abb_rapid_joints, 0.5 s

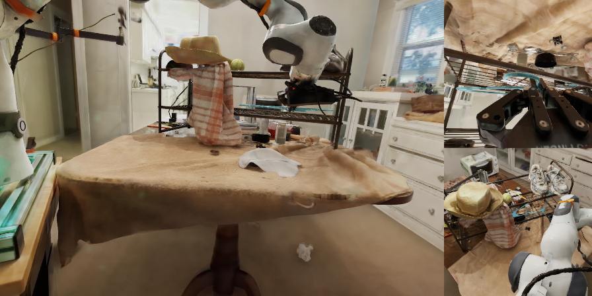R joints -4 52 -8 -69 67 125 -110, 846 18 190, 43 64 -64, -87 49 -10, 6. Camera 189 -663 238, 47 85 -23, 88 -47 6
MoveAbsJ [-3.6,51.8,-7.8,-68.5,67.3,124.5,-110.1], vmax, fine, tool0;
g_MoveTo 6.4;

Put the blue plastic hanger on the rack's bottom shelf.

MoveAbsJ [5.0,50.7,-7.3,-72.1,71.7,141.0,-102.0], vmax, fine, tool0;
g_MoveTo 0.0;
